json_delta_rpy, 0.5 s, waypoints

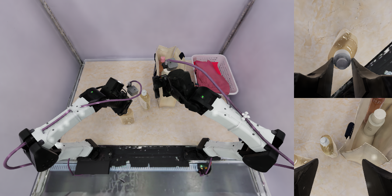R 273 -81 309, 80 37 -47, 38 -92 -7, 85. L 208 126 181, 31 -37 -88, -76 -66 1, 30. Camera -111 -22 854, 50 3 -86, 0 -100 -3

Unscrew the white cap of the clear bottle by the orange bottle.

{"right": {"position": {"x": -73.6, "y": 95.0, "z": -25.4}, "rotation": {"roll": 12.1, "pitch": -18.8, "yaw": 20.8}}, "left": {"position": {"x": -9.7, "y": 47.7, "z": 35.7}, "rotation": {"roll": -1.5, "pitch": -2.2, "yaw": -27.3}, "grip": 0.00}}
